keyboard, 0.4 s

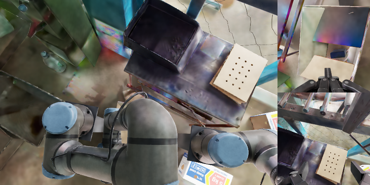R 447 485 286, 9 88 47, 98 0 -19, 88. L -15 1080 -9, 1 96 28, -4 28 -96, 0. Camera 1527, 0 98 20, 100 0 0

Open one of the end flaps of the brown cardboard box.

L> a6 f55 s24 k1 e6 l2
